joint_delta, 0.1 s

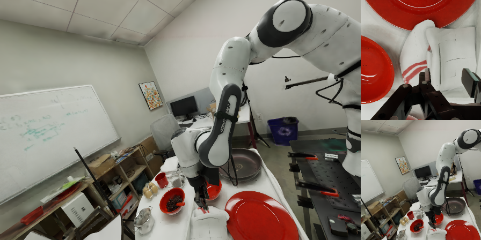R joints 13 34 17 -113 -15 144 23, 531 305 154, -2 1 -100, -28 96 1, 48. Camera 255 603 625, 62 -75 -21, -77 -54 -35

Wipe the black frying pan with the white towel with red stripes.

R509505491511490499509501
